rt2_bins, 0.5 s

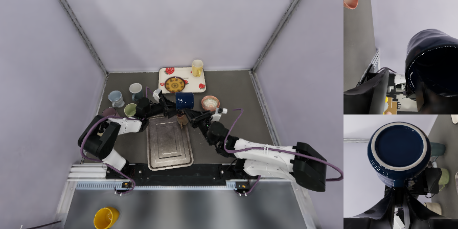R 245 -34 251, 92 40 -1, -1 -1 -100, 13. L 290 5 198, 36 -93 -4, 5 -2 100, 40. Camera -108 18 852, 48 3 -88, 0 -100 -4

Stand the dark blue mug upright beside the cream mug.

0 128 128 127 127 129 128 255 128 128 127 128 127 128 135
